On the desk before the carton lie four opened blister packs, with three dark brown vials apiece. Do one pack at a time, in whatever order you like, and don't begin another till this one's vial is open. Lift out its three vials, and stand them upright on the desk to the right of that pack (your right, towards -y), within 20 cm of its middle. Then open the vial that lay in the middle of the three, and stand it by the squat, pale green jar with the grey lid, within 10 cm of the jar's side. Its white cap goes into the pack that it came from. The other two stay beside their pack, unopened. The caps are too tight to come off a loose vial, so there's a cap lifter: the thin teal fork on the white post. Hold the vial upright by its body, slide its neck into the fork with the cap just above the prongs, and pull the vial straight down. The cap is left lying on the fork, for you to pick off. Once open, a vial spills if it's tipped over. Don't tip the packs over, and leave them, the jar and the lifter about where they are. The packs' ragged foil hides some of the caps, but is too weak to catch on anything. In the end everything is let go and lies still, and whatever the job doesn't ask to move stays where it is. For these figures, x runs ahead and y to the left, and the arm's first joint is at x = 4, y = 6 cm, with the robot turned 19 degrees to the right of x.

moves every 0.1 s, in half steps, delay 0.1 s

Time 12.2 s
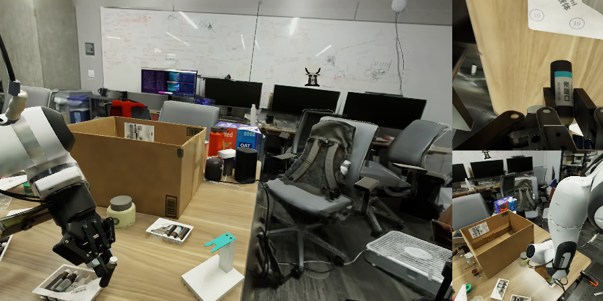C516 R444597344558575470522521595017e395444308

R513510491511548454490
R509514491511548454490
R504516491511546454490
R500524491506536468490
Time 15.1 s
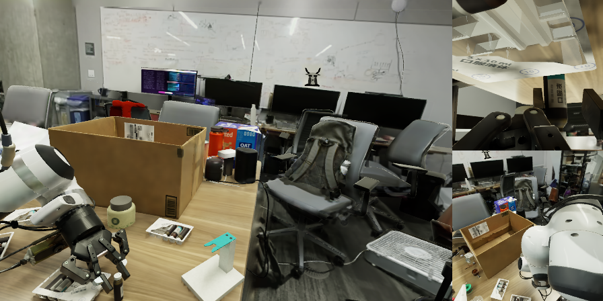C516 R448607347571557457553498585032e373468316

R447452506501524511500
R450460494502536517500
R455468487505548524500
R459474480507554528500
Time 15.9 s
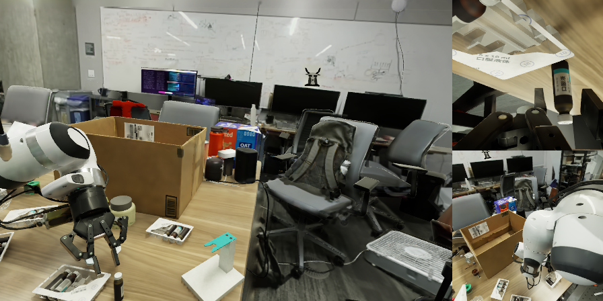C516 R440602350548568445576499565026e379462317

R433484487509560536500
R431486488509560536500
R429486488511558535500
R430486490511558535500e565458496
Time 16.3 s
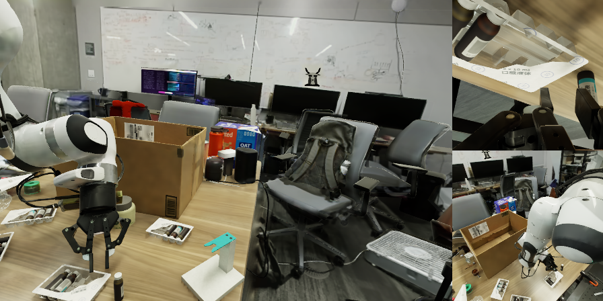C516 R436602350524577441590505543022e387458319

R430484490511558535500
R432484489511558535500
R436486488511556535500
R445482488508544530500
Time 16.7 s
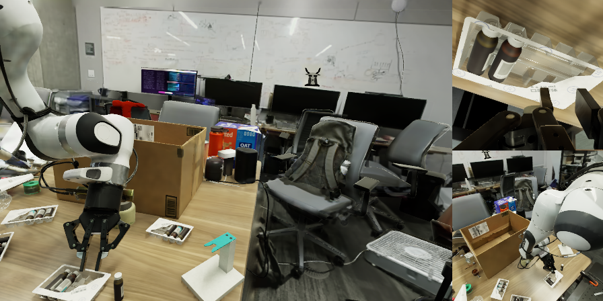C516 R430603350501582443597513520022e393456320

R447482488508540530500
R447484493510540529500
R447484493509538527500
R451486496512542528500
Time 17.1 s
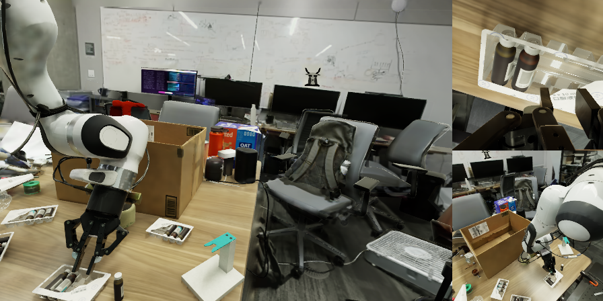C516 R427604350484584448598521503022e398454321

R454488498513546530500
R460486500513538527500
R468482498511528521500
R471478501508518516500
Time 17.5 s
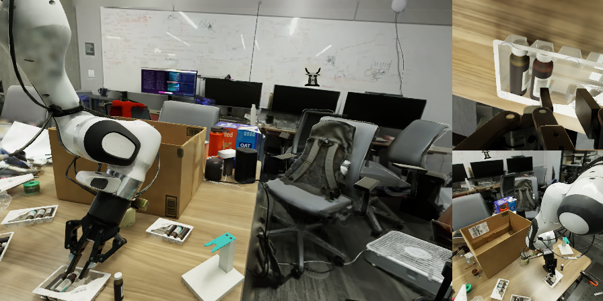C516 R424606349469584455595529488022e402453321

R468478503506512513500
R466478504505508511500
R468480503505508511500
R476480501504508509500
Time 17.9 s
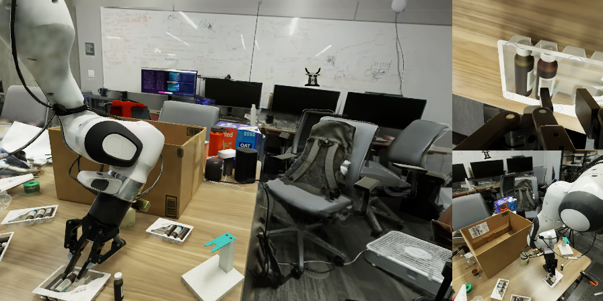C516 R423605349465583457594531485022e404452321

R487484500504506507500
R496490500502504504500
hold
hold
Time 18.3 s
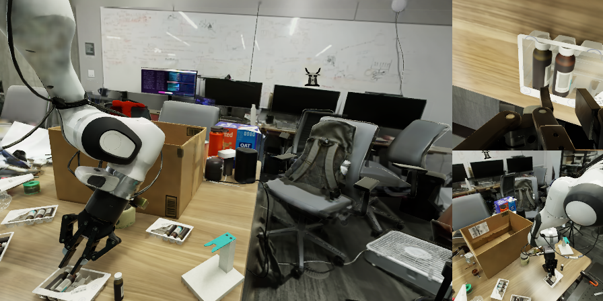C516 R421602349461583460592535482022e406450319

R500506500
R502506499
R503506501
R504506500
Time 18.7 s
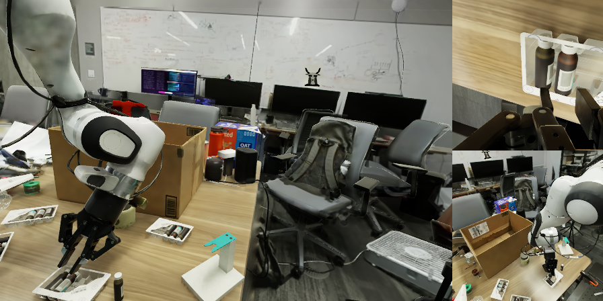C516 R420602349461583460592535482022e407449318

R504506500
R504506500
R504506500
R503504501
R502502504
R502500504
R500500504
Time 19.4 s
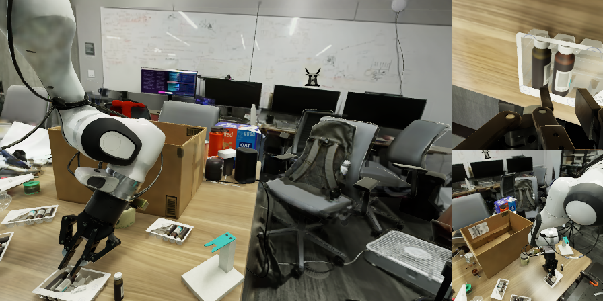C516 R421603349461583460592535482022e407450319

hold
hold
hold
hold
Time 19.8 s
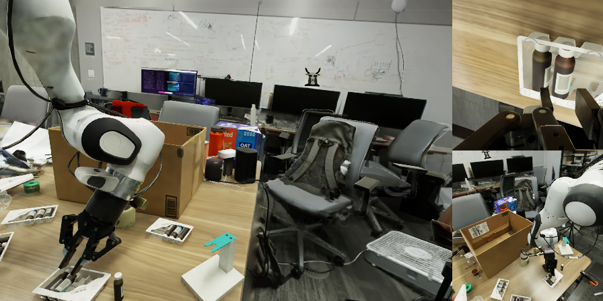C516 R420603349461583459592535483022e406450319

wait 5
R496514496499496503500
R492526493499494503500
R492528493501494502500
R491532496
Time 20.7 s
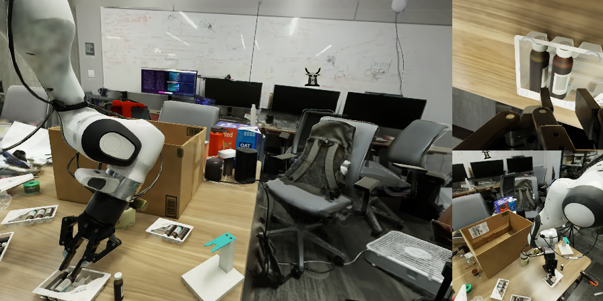C516 R421604348462583459592535484022e406451320

R495532498
R497526504
R498518505
R499512507
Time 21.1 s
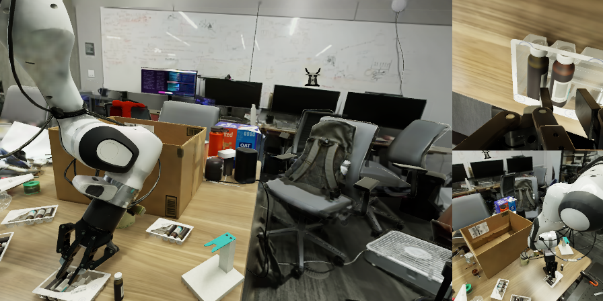C516 R420608347462582458593535485022e405453322

R499508507
R498506505
R498506505
R497506504
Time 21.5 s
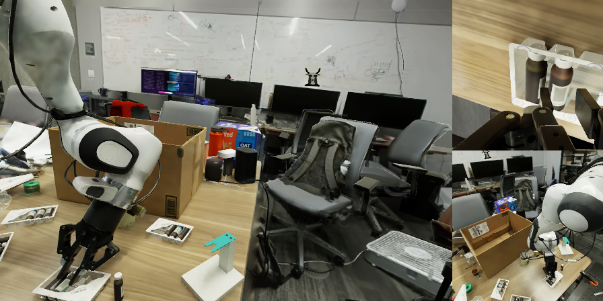C516 R420608348462583458593535485022e404454322

R498504501
hold
R502506499
R501508497
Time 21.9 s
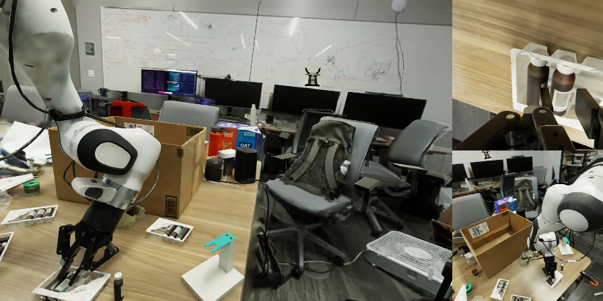C516 R420609348462583459593535486022e405454322

R501512497
R499514498
R500516500
R500516500
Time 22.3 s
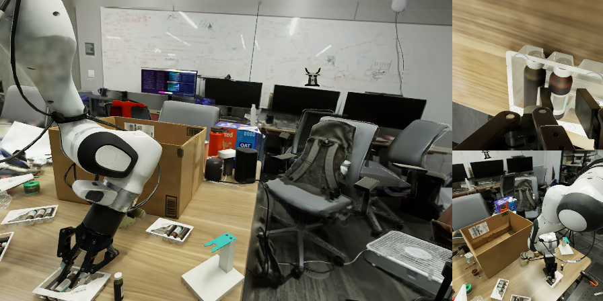C516 R420611348462583459592535485022e405455323

R501512502
R500508504
R500504504
R500504504
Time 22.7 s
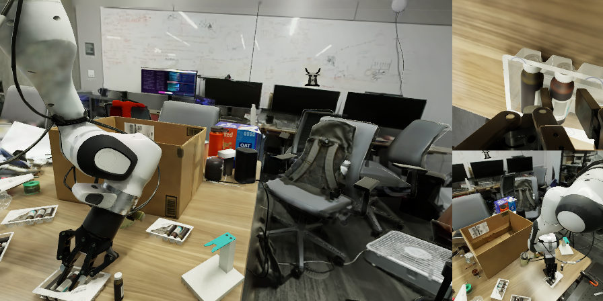C516 R420612348462583459592535486022e405456324

R499504503
R499504503
R501504502
R501504502
R501504502
R500504500
R500504500
R502504499
R501504497
R501506497497500499478
R501506497497500499478
R499506498497500499480
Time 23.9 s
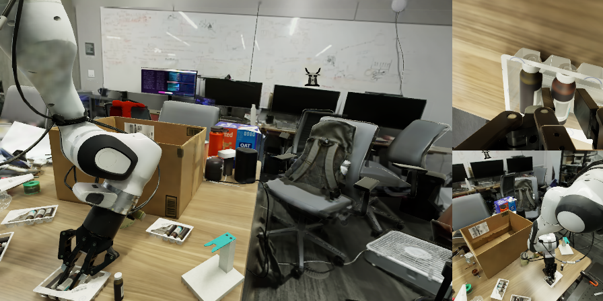C516 R420612348462583459592535486018e405456324

R499504498497500499482
R503484492497500499482
R504464487497500499482
R504448487
R504430487
R504418487507496501490
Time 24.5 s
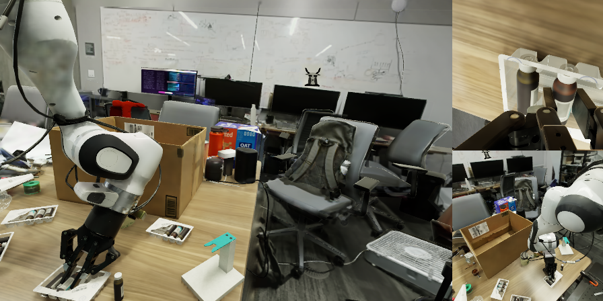C516 R421611349462583459593535486017e405455323

R504412487516494501490
R509418487530492503490
R514428488541488502490
R520436490548488503490
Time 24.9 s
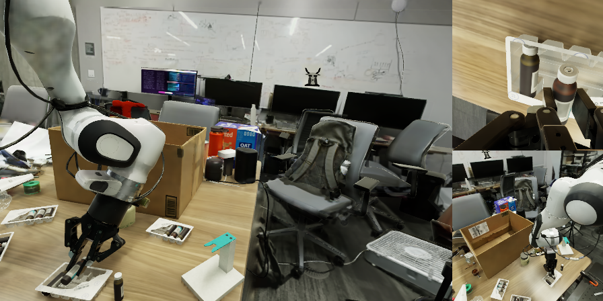C516 R423604351463587467593536491017e407448318

R521442492552488505490
R525448496553488507490
R530452501554488509490
R534456505554488509490
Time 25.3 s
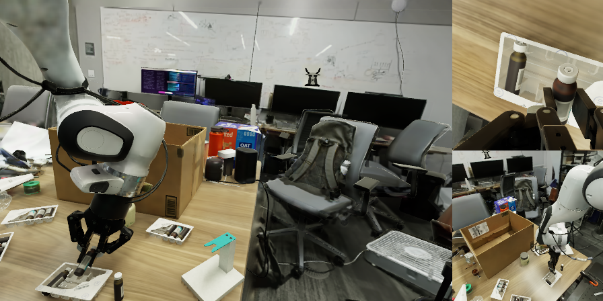C516 R429599353464593487593537507017e412441309

R536460509554488509490
R535464512554488509490
R536468513555488506490
R538472517555488506490
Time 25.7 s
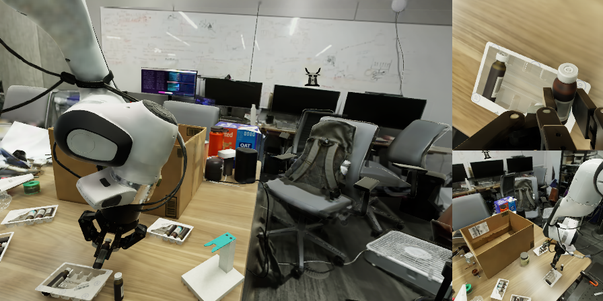C516 R436597356461592510591536522017e418437305

R539476516554488504490
R538480519555486506490
R535484521555486508490
R535490521555486508490
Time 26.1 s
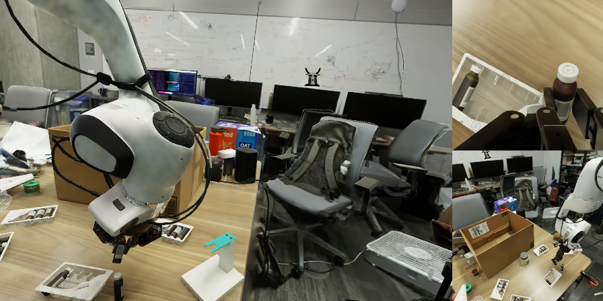C516 R444595359459586532589529536017e425437305

R538498521553486507490
R538504523552486505490
R539510525552486505490e562544538
R536514522552488505490e567554545
